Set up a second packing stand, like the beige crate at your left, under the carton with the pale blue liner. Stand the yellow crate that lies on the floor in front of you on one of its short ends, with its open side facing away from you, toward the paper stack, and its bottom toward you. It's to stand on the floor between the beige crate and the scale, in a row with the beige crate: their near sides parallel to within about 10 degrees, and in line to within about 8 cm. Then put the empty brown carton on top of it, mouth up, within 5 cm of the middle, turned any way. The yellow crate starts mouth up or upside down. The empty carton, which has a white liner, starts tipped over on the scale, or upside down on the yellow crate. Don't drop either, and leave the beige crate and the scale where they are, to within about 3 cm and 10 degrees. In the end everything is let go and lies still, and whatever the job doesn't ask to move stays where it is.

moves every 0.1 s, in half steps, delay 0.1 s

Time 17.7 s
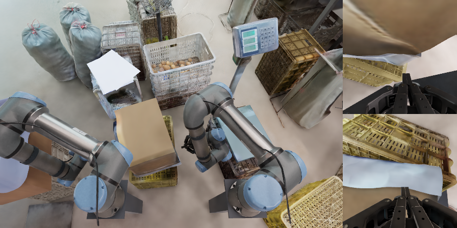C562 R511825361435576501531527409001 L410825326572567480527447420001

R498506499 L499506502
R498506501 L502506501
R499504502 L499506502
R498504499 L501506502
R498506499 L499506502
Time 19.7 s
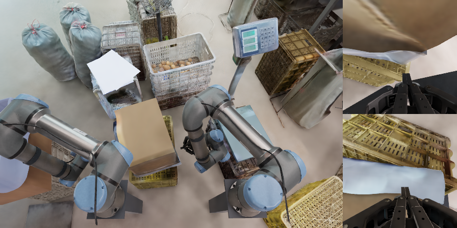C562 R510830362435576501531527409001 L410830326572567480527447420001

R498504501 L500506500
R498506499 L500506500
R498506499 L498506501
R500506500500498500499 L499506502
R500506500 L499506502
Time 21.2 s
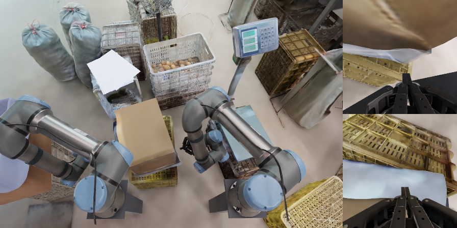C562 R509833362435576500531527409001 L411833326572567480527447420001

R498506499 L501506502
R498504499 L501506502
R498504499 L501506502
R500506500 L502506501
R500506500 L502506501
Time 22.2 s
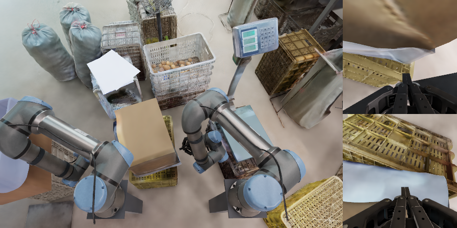C562 R508836362435576500531527409001 L411835327572567480527447420001

R498506499 L501506502
R498506499 L502506501
R498506499 L501506502
R498504499 L501506502
R498506499 L501506502
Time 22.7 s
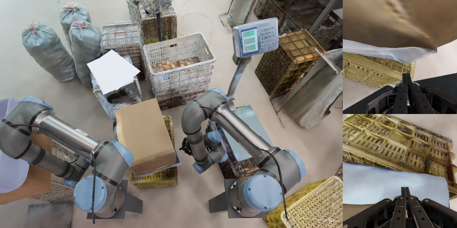C562 R508837362435576500531527409001 L412837327572567480527447420001

R498506499 L502506501
R498506499 L501506502
R501506498 L501506502
R498506499 L501506502
R498506501 L502506501
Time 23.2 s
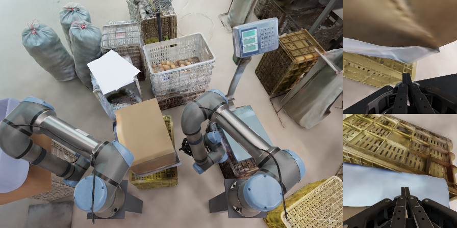C562 R507838362435576500531527409001 L412838327572567480527447420001

R498506499 L499506502
R501506498 L501506502
R501506498 L501506502
R498506499 L504506501
R498506501 L501506502
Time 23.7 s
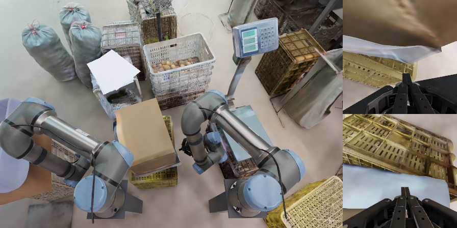C562 R507839362435576500531527409001 L412839327572567480527447420001

R498506499 L501506502
R498506499 L501506502
R500504500 L502504501
R498504499 L502504501
R498504499 L501504502
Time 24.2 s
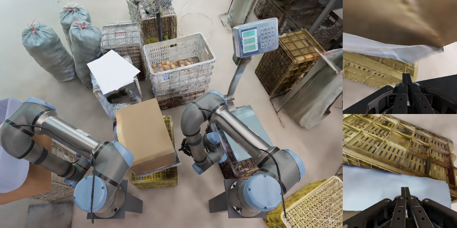C562 R507841362435576500531527409001 L412840328572567480527447420001

R498506499 L501506502
R498504499 L501506502
R498506499 L502506501
R498506499 L501506502
R498506499 L503506503
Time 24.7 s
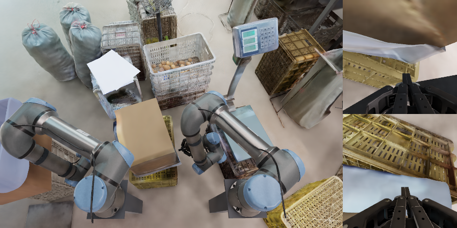C562 R506842362435576500531527409001 L413841328572567480527447420001

R498506499 L503506503
R496504499 L503504503
R496504499 L501504502
R499506498 L501506502
R498506499 L502506501
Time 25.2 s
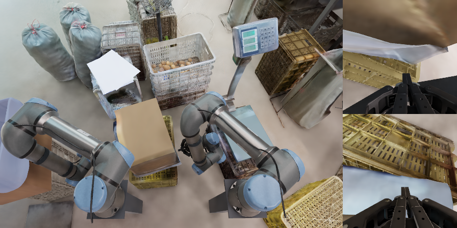C562 R506843362435576500531527409001 L413842328572567480527447420001

R498506499 L501506502
R498504499 L503504503
R498506499 L503506503
R498506499 L504506501
R496506499 L502506501
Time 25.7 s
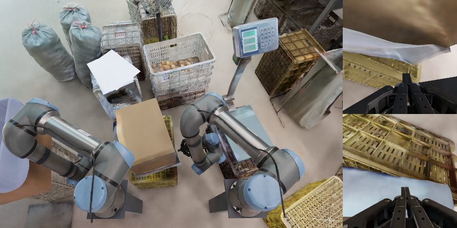C562 R505844362435576500531527409001 L414843328572567480527447420001

R498506499 L501506502
R498506499 L501506502
R498506499 L501506502
R498506499 L504504501
R496504499 L503506503
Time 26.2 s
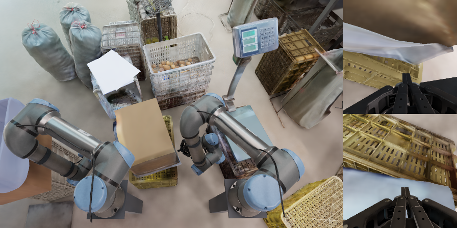C562 R505845362435576500531527409001 L414845329572567480527447420001

R498506499 L503506503
R499506498 L501506502
R498504499 L502504501
R498504499 L501504502
R496502499 L503504503
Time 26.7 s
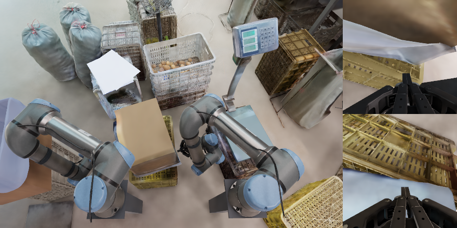C562 R504846361435576500531527409001 L414846329572567480527447420001

R496504499 L505504504
R495504496 L506504502
R496504499 L504504501
R494502498 L504504501
R496502499 L505504504
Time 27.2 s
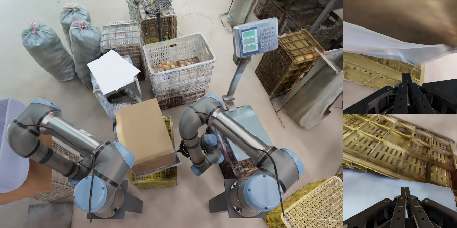C562 R503847361435576500531527409001 L415846329572567480527447420001

R495504496 L505504504
R496504499 L503504503
R496504499 L504504501
L503502503
R497502497 L503500503
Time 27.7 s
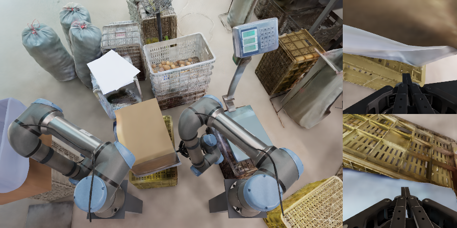C562 R502847361435576500531527409001 L416847329572567480527447420001

R496500499 L503500503
R494500498 L505500504
R494500498 L505500504
R494500498 L506500502
R496500499 L506500500
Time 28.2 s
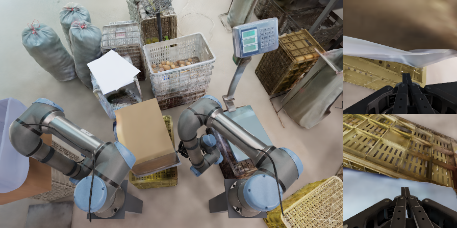C562 R501848361435576500531527409001 L417847330572567480527447419001

R496500499 L506500500
R494500498 L508500502
L506498502
R498500499 L506498502
R499500498 L504498499
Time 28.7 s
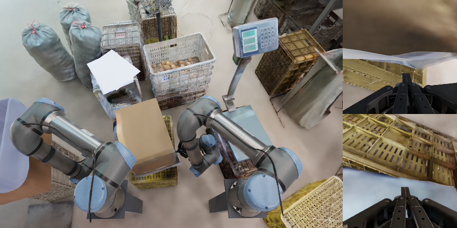C562 R501848360435576500531527409001 L418847330572567480527447420001

R497500497 L504500501
R495500496 L506500502
R494500498 L508500502
R496500499 L506500502
R496500499 L506500502
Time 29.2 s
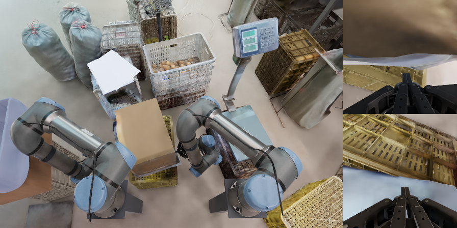C562 R500848360435576500531527409001 L419847330572567480527447419001

R496500499 L506500502
R494500498 L508500502
R494500498 L506500502
R500500500 L500500500
R500500500 L500500500
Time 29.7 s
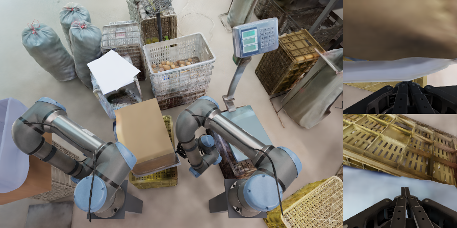C562 R499848360435576500531527409001 L420847331572567480527447419001

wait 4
L502500501
L504500501
L504500501
L504500501
L504500501
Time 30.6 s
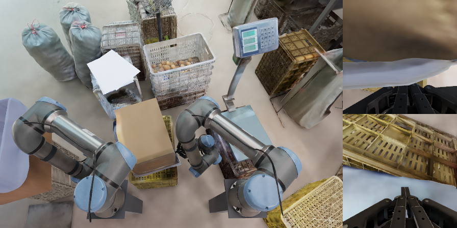C562 R499848360435576500531527409001 L420847331572567480527447420001

L506500502
L506500502
L506500502
L506498502
L506498502
L504498499
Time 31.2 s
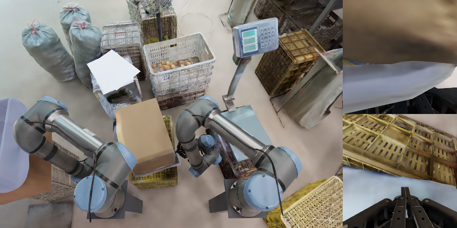C562 R499848360435576500531527409001 L421848332572567480527447420001

L504500501
L504500501
L506500502
L504500501
L504500501
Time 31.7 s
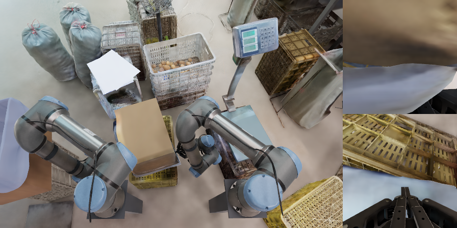C562 R499848360435576500531527409001 L422847332572567480527447420001

L504500499
L506500500
L506498500
L506498502
L506498502
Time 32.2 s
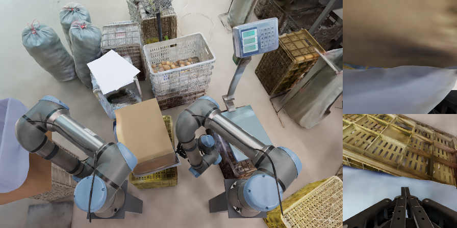C562 R499848360435576500531527409001 L423848332572567480527447420001

L503500503
L504500501
L504500501
L504500501
L506498502
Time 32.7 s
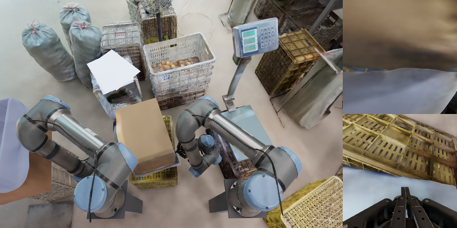C562 R499848360435576500531527409001 L424848332572567480527447420001

L506498502
L506498502
L504500501
L504500499
L504500499
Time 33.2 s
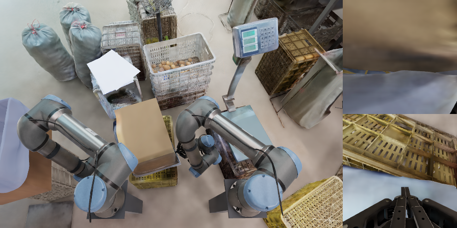C562 R499848360435576500531527409001 L424847333572567480527447420001

L506498502
L506498502
L506498502
L504500501
L506500502
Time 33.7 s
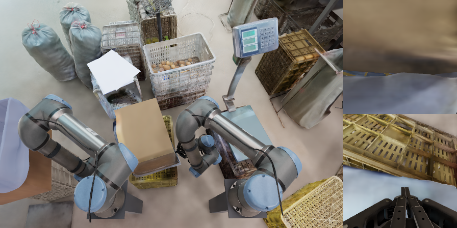C562 R499848360435576500531527409001 L425847333572567480527447420001

L506500502
L500500500
hold
hold
hold
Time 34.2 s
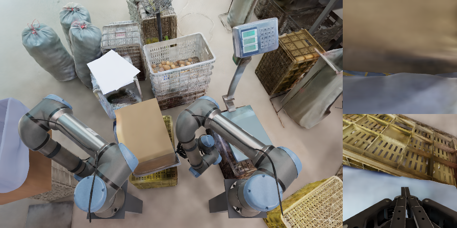C562 R499848360435576500531527409001 L425848333572567480527447420002

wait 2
L502502501499498502499
hold
L502502499
L505502497
R498502499 L505502497
R498500499 L505500497
R498498499 L504496499
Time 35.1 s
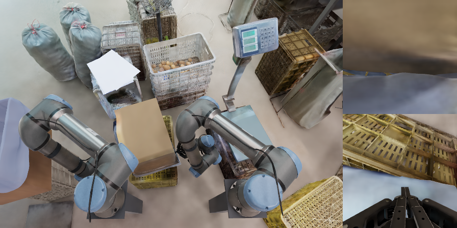C562 R499848360435576500531527409001 L425848333571567481528447420002

R500492500 L504492499
R499488502 L504488499
R498482501 L502482501
R497480503 L501480502
R496476505 L501478502
R496476505 L501478504
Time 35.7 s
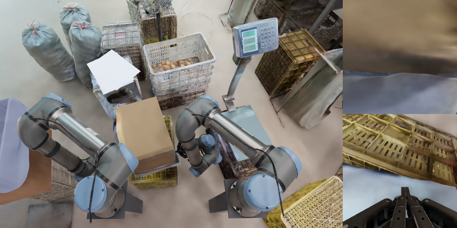C562 R499845359435576500531527409001 L426845333571567480528447420002

R496474507 L501476504
R494474505 L500476506
R494474507 L500476506
R494476505 L502476507
R496476507 L503476505
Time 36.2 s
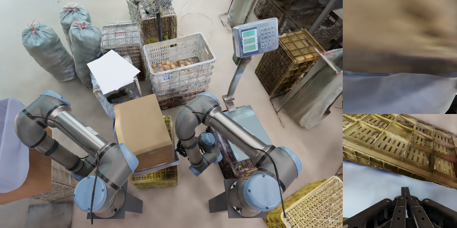C562 R499841360435576500531527409001 L425841334571567480528447420002

R496478505 L503478503
R496476507 L503478505
R494476507 L502478507501502498499
R493474508 L502478509
R494476507 L502478509
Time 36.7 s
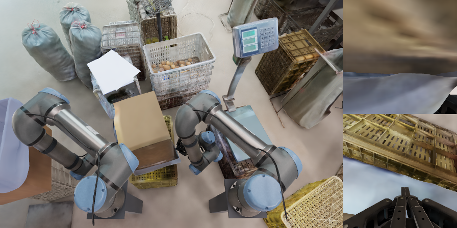C562 R498836361435576500531527409001 L425836335571567480527447419001

R494474507502502501499 L502476509
R494474507 L502476509
R493474508 L502476509
R493476508 L502478507
R493476508 L502478507
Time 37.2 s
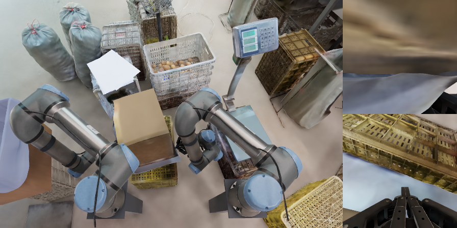C562 R498832363435576502530527409001 L424832337571567480527447419001

R493476508 L500478508
R493476508 L502478509
R493476508 L502478509
R493474508 L502478509
R493474508 L501476511500500500499
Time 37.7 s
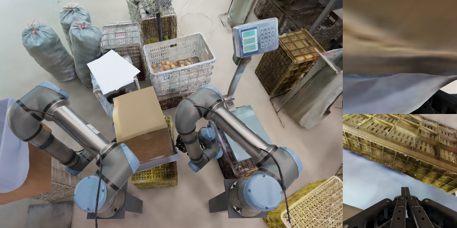C562 R497827364435576502530528409001 L424827339571567480527447419001

R493474508499500502499 L501476511
R494478507 L501478511
R494478507 L500480508
R493476508 L499478510
R493474508 L499478510498500499499
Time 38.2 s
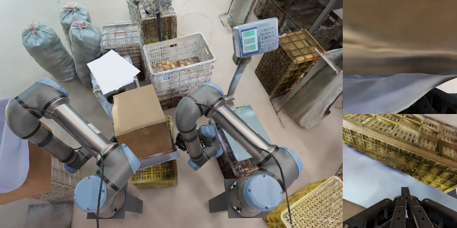C562 R497823366435576502530527409001 L423823341571567479526448419001

R493476508500502500499 L501478511
R493476508 L501478511
R493476510 L499478510
R493474510 L501478511501500498499
R493476508 L502480509
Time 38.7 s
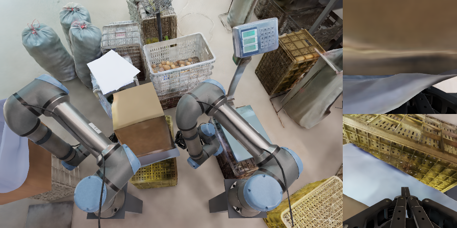C562 R496819368436576502529527408001 L422818343571567479526447419001

R493476508 L502480509
R493476508 L499478510
R493476508 L501478511500500500499
R493476508 L501476511
R493476508 L501478511
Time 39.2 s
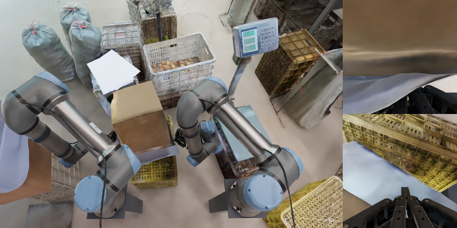C562 R496815369436576502529527408001 L421815345571567478525447419001

R493476510501502502499 L501478511
R493476508 L501478511
R493478508 L502478509
R493476508 L502478509500502500499
R493476510 L502480509
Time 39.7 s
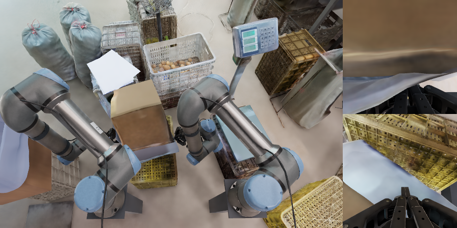C562 R495810371435576503528527408001 L420810348571567478525447419001

R493474510 L502478509
R493474510 L499478510
R493474508 L499478510
R493474508 L501478511
R493474508 L501478511
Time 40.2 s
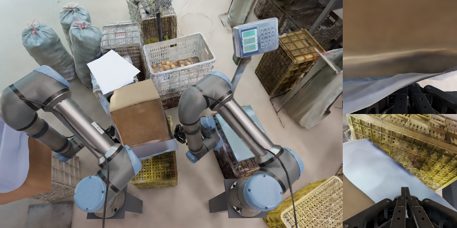C562 R494806373435576503528527408001 L420805350570567477524447419001

R493478508 L501480511
R493478508 L502480509
R493476508 L502480509
R493474510 L501478511
R493474510 L502478509
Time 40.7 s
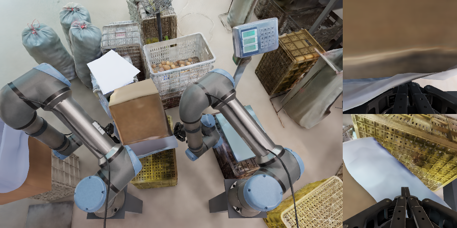C562 R494802375435576503528527408001 L419801352570568477525447419001

R493474508 L501476511
R493474508 L500476508
R493474508 L502476509
R493476508 L500480508
R496476505 L503482505
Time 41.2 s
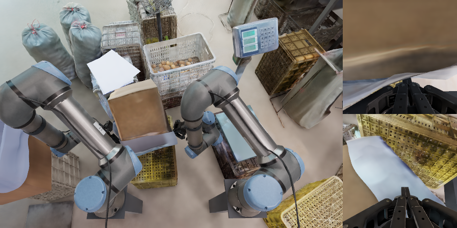C562 R493797377435576503528527408001 L418796354570568477525447419001

R495476503 L503480503
R496478501 L504480501
R496478501 L504480499
R496480499 L504482499
R496480501 L504482499
